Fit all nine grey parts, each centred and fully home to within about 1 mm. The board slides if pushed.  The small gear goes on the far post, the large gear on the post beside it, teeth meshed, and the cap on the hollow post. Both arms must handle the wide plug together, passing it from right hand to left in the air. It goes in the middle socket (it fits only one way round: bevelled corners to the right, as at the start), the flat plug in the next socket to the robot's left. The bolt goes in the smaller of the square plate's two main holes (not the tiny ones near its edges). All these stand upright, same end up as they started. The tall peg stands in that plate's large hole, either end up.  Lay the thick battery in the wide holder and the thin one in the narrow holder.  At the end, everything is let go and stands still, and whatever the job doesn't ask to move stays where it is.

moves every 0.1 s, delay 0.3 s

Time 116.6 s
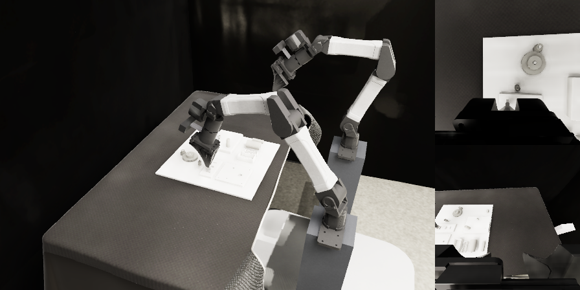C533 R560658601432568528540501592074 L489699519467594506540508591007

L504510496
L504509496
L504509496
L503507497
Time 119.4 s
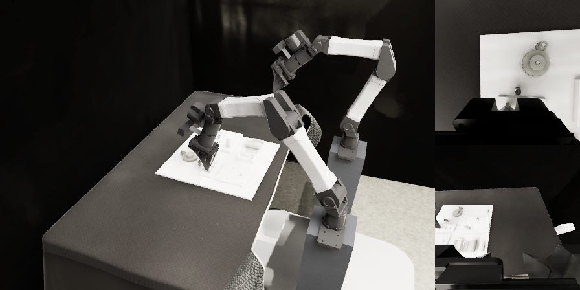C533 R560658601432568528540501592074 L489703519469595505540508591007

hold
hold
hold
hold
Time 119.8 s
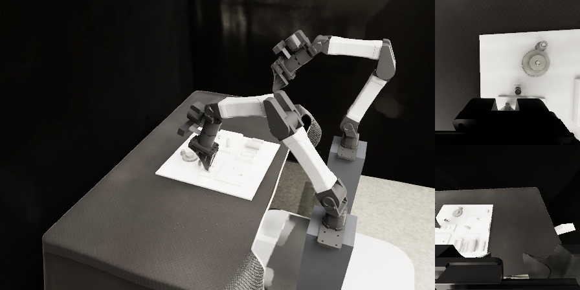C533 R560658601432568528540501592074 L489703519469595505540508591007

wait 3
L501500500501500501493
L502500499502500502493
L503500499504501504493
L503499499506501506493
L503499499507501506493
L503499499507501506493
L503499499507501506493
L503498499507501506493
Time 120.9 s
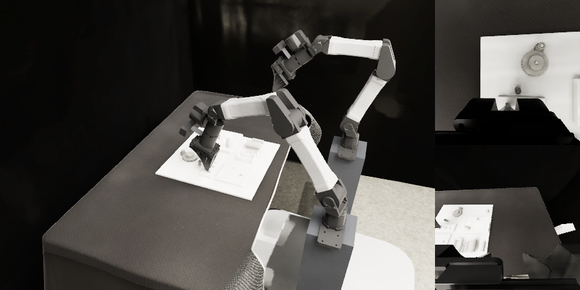C533 R560658601432568528540501592074 L489703519463593510541506591007

L504497498507500506493
L504497498507500506493
L504497499505500504493
L504497499503500502493
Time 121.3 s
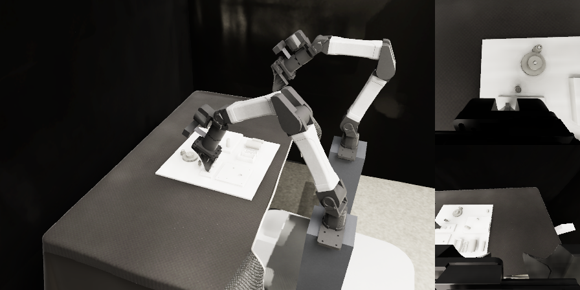C533 R560658601432568528540501592074 L489704518457589516541503591007

L504497499
L504497499
L504497498
L504497499
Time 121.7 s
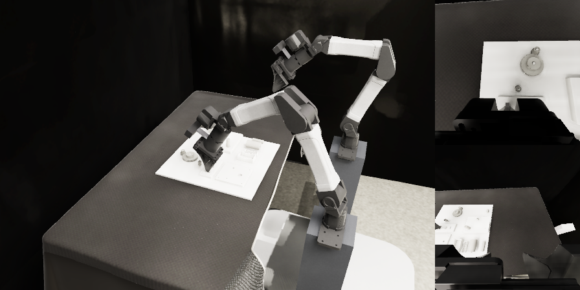C533 R560658601432568528540501592074 L489704518454587519540501591007

L504497498
L504497498
L500500500
L500500500500500500493
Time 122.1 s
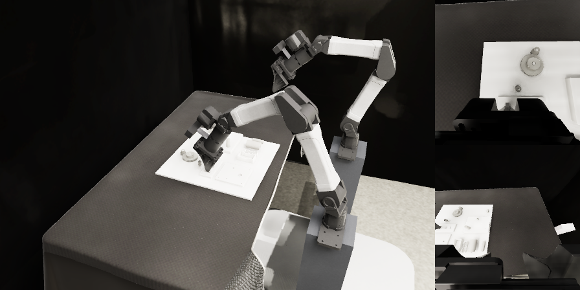C533 R560658601432568528540501592074 L489704518453586520540501591007

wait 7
L500499500
L500499500500500500514
L500499501500500500514
L500499501500500500514
hold
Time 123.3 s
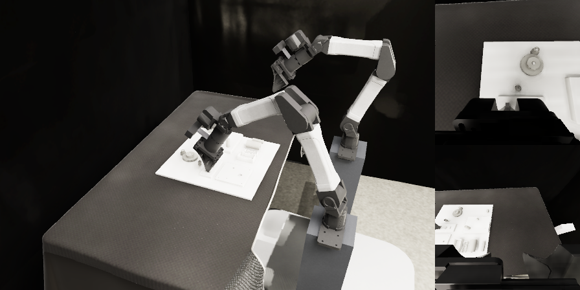C533 R560658601432568529540501592074 L489704518454586520541500591008

hold
L499498501
L499498501
L500489501
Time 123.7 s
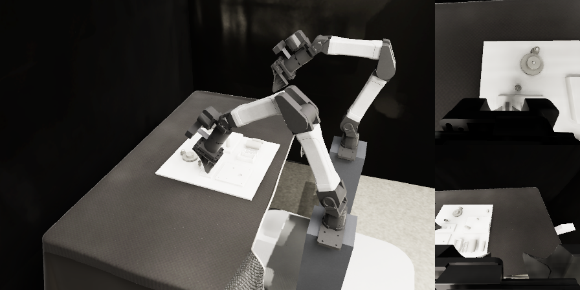C533 R560658601432568529540501592074 L489704518454586520541500591022

L500479501
L501469502
L499458504
L500453508502500503500
L502452511502500503500
L505459515501501502508
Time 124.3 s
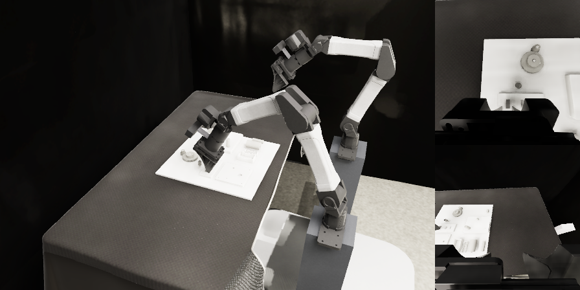C533 R560658601432568529540501592074 L490701517456588519541501591022

L508467519501503502508
L512477529501509502506
L513484537502513503500
L510488535502513503500
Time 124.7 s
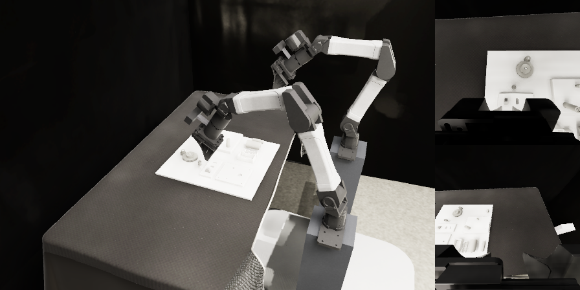C533 R560658601432568529540501592074 L490689521454586521542500591031

L509492539503513504500
L508497542502514504500
L508501547502514503500
L504503539502512503500
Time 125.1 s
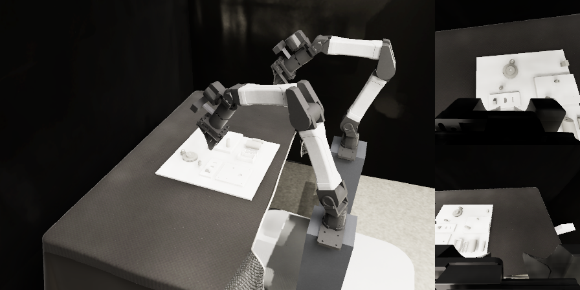C533 R560658601432568529540501592074 L494685530454585527551499586031

L504504540502512503500
L505503540502512503500
L504501548503514504500
L503501538502511504500
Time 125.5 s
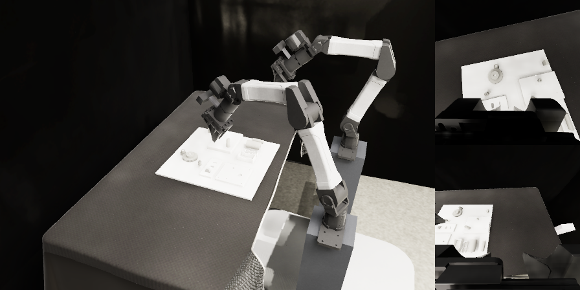C533 R560658601432568529540501592074 L498684543457583535562499578031

L507503540502513503500
L508504542502514504500
L506504544503515504500
L507508540502515503500
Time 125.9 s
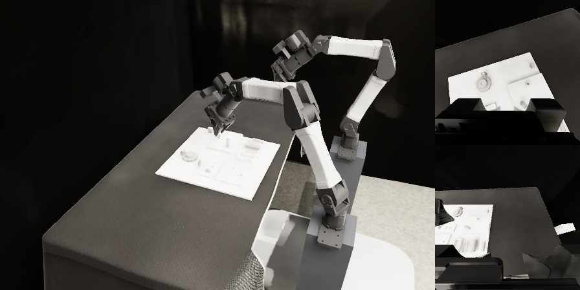C533 R560658601432568529540501592074 L499683553458581541569499572031

L507510536502514503500
L504515529502509503500
L502517524501506502500
L501518521501503502500
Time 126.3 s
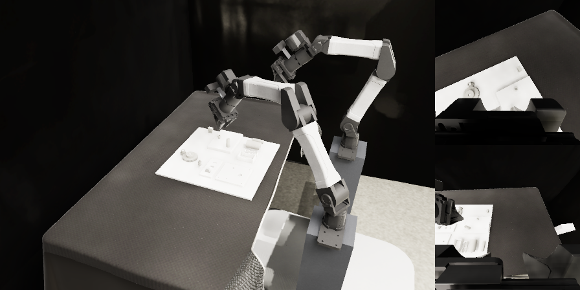C533 R560658601432568529540501592074 L502684565463579549579500561031

L499514517501503502500
L498513513502502502500
L497511511502501502500
L497513510502501502500
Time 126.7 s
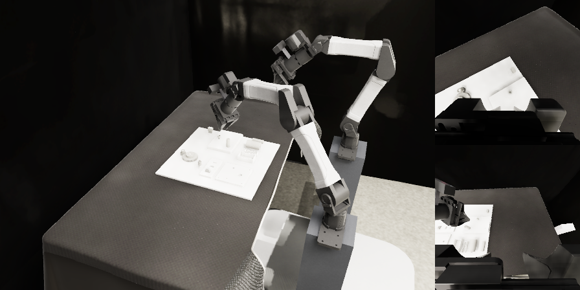C533 R560658601432568529540501592074 L503689569464579550581500558031

L499517508
L500520506
L500520506
L500516507
